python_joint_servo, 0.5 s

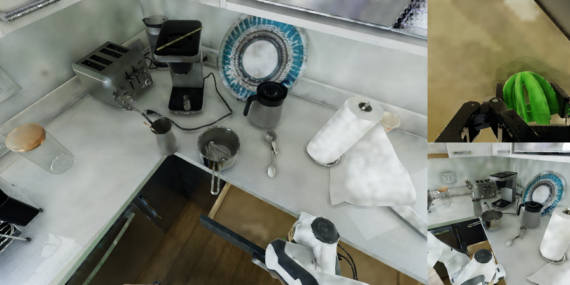R joints 84 -28 -141 -143 -50 159 -30, 293 -331 -147, 1 0 -100, -29 96 0, 56. Camera 175 -42 763, 56 3 -83, 4 -100 0
arm.servo_j([1.470, -0.487, -2.467, -2.499, -0.878, 2.778, -0.520])
arm.gripper.move(0.056)

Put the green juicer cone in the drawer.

arm.servo_j([1.470, -0.486, -2.466, -2.501, -0.878, 2.778, -0.520])
arm.gripper.move(0.073)
